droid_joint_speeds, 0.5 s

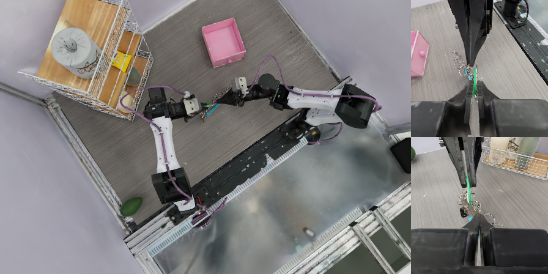R joints 31 73 26 39 -31 -3, 270 -39 164, 45 88 -12, 89 -46 -1, 2. L joints -22 107 87 -62 75 84, 281 25 190, -33 -91 -26, -93 36 -4, 4. Camera 90 154 1181, 9 -6 -99, -58 -81 0

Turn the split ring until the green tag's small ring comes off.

[0.01, -0.01, 0.00, -0.01, 0.01, 0.00, 1.00, -0.02, -0.02, 0.05, 0.06, -0.02, 0.00, 1.00]
